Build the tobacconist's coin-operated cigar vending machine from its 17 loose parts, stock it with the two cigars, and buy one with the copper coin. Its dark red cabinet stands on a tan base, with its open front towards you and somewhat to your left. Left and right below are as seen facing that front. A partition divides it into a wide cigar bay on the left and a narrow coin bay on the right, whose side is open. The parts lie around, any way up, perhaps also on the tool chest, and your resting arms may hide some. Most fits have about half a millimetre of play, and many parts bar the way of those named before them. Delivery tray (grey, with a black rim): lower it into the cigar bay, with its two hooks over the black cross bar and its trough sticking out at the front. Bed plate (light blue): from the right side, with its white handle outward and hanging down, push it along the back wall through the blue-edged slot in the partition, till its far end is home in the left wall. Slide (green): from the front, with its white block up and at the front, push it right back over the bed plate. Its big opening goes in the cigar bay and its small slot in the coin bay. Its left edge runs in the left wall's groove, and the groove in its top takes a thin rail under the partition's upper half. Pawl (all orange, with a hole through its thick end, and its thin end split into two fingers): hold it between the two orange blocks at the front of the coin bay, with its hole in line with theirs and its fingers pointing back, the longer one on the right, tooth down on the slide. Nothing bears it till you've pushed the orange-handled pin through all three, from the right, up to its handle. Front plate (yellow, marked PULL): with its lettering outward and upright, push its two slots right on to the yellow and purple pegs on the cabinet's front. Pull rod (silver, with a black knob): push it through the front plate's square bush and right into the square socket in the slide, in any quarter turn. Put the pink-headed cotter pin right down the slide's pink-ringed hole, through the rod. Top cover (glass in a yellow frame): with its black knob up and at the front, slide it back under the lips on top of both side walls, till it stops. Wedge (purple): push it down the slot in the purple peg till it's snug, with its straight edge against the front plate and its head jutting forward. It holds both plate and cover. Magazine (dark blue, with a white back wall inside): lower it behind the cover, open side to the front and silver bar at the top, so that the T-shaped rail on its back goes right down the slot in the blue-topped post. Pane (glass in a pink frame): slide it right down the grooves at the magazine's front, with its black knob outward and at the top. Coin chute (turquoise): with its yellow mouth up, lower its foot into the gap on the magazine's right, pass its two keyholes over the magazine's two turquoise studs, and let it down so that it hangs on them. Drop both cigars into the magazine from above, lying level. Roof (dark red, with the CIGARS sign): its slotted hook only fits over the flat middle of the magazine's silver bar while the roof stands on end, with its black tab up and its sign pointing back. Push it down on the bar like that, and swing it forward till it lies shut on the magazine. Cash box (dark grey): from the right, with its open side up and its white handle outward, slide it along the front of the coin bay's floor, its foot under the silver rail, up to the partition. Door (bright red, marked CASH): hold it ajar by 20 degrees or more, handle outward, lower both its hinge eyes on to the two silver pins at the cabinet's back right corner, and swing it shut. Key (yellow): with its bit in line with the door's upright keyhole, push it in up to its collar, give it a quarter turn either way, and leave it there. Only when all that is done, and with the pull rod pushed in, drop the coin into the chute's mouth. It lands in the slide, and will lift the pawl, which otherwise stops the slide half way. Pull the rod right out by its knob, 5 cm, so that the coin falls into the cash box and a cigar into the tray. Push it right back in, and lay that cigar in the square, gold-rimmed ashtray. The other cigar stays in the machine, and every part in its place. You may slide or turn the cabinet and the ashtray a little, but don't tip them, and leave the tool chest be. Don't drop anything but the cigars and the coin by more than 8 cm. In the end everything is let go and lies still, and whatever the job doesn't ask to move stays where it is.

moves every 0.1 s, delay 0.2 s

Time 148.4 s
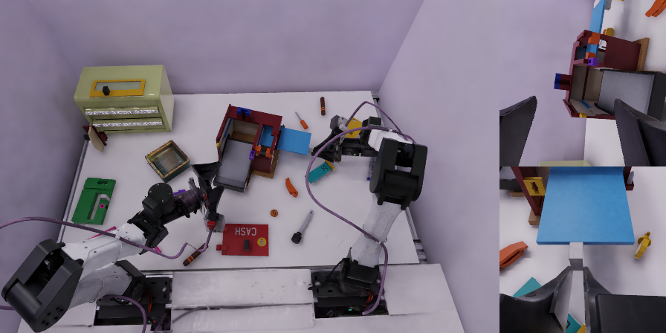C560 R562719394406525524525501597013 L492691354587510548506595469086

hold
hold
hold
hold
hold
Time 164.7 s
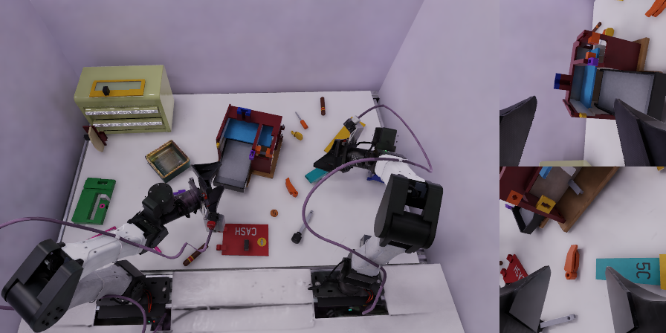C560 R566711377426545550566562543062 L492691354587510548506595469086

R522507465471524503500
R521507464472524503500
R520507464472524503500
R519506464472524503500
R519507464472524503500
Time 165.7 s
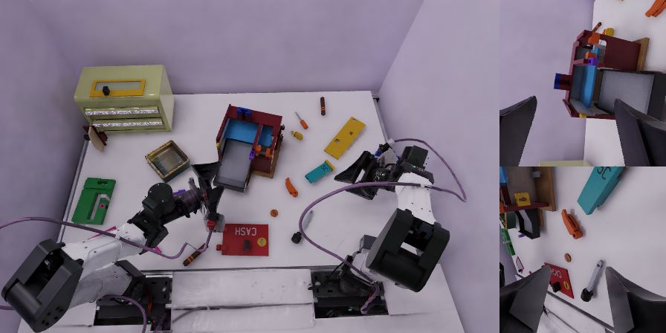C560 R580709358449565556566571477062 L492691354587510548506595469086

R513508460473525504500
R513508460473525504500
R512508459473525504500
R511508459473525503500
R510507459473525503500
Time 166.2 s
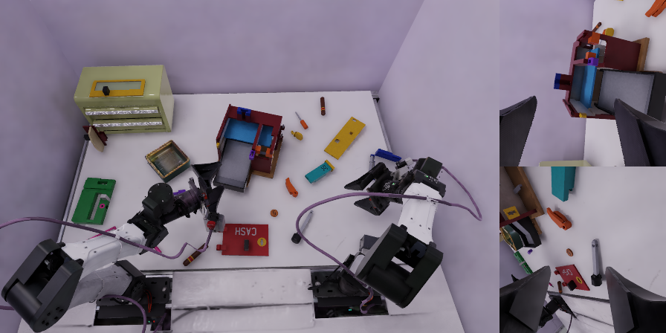C560 R586708346463577552551564442062 L492691354587510548506595469086

R510507459473525503500
R511506459473525503500
R511506460474525503500
R511505461475525502500
R512504461475525501500
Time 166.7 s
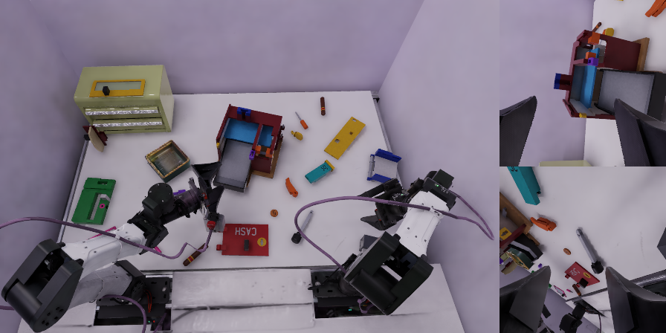C560 R590709335473587542530549418062 L492691354587510548506595469086

R513504462475525501500
R514504462475525501500
R516504464476525501500
R518503466477524500500
R519503469478523500500
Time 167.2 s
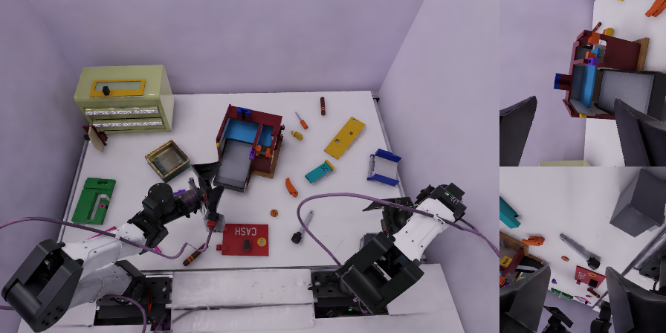C560 R595710325481594528504529405062 L492691354587510548506595469086

R520503472478522501500
R518503476480519502500
R517503479481517502500
R517503484485513500500
R516504488488510499500
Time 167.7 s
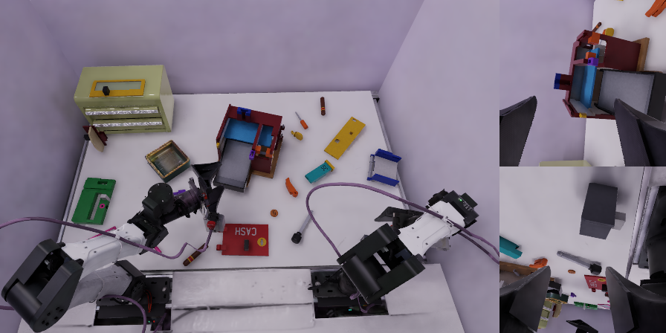C560 R601712319486598516481514403062 L492691354587510548506595469086

R513503490491508499500
R509504491492506499500
R505505490492504500500
R501506490492503501500
R497508489492502502500
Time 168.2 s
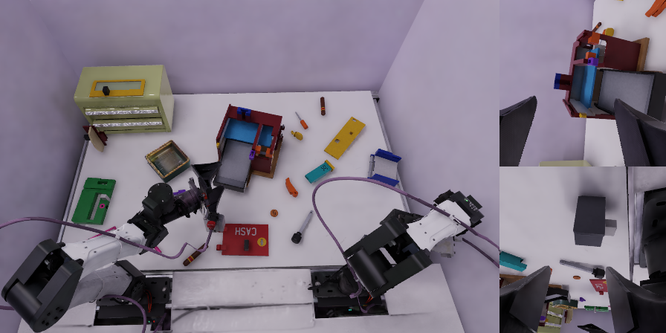C560 R604714318487598513474509404062 L492691354587510548506595469086

R495509488491502503500
R495509488491502503500
R496507488492502503500
R497506489492502502500
R497506489492502502500
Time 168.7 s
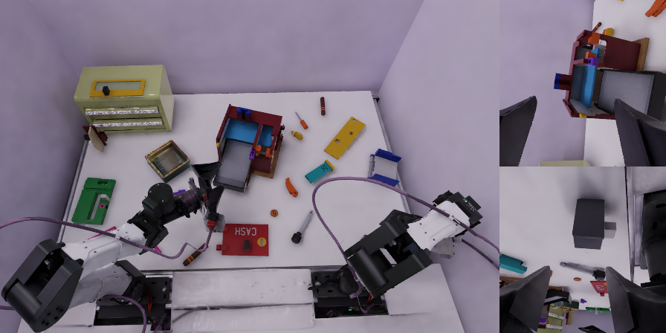C560 R604714318486598512473508404062 L492691354587510548506595469086

R497505489492502503500
R497505488492502503500
R497504490493501502500
R497503492495501502500
R497501495497500501500
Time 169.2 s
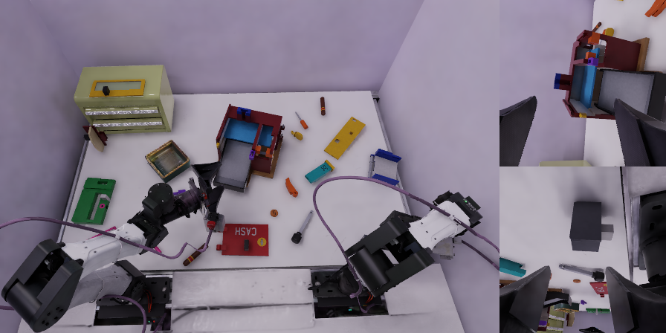C560 R604716316486599508473504404062 L492691354587510548506595469086

R497500497
R497499499
R498499499
hold
hold
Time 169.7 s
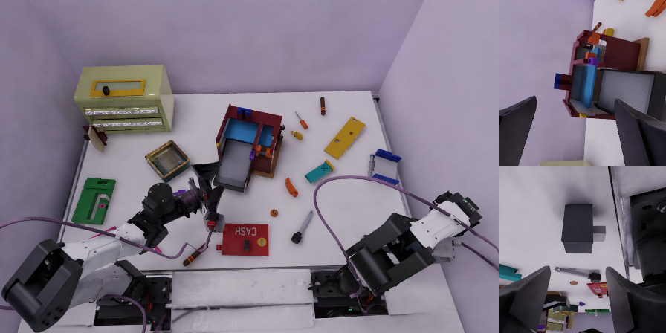C560 R603716315485599505472501404062 L492691354587510548506595469086

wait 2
R500508502
R500515502500500500500
R500521503
R504522504
R506518506
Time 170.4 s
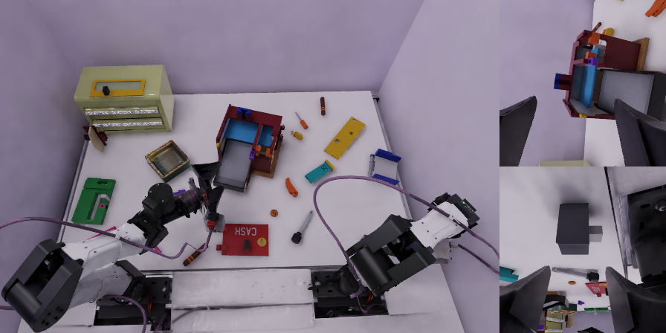C560 R602719314483598504472499404062 L492691354587510548506595469086

R507515507501501497500
R507513507501501497500
R506512506501500497500
R505512505501500497500
R505511505501500497500
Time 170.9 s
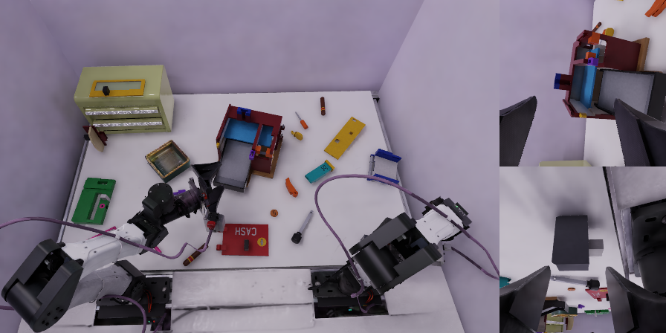C560 R602724314482598504472498404062 L492691354587510548506595469086

R505510505501500497500
R505509504
R505506504
R505504504
R505503504
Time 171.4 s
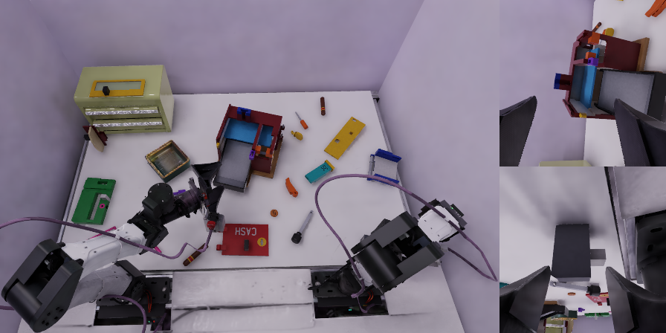C560 R601728315483598504472499404062 L492691354587510548506595469086

R504502503
R503502503
R503502502
R503502502
R503501501
